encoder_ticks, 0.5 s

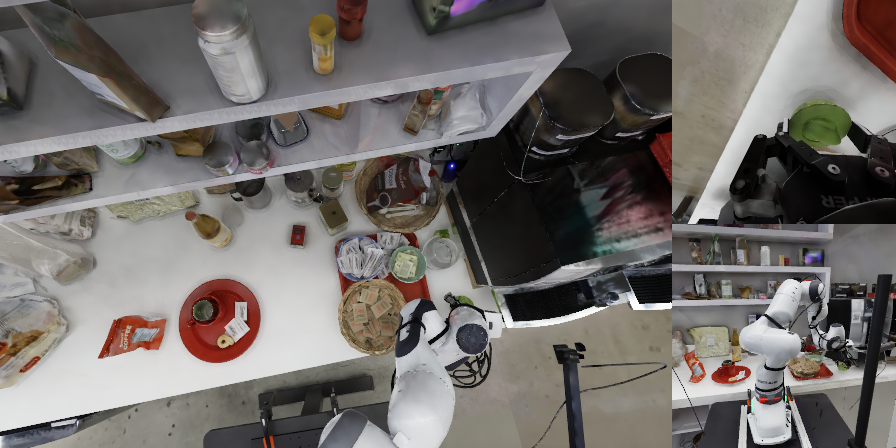R joints -38 44 -12 -109 22 173 -9, 429 -554 45, 18 -31 -93, 84 54 -1, 76. Camera 456 -149 1209, 25 -4 -97, -15 -99 1
1617,2552,1909,810,2299,4015,1944,76

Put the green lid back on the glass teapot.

1762,2494,1806,907,2231,3828,2083,36
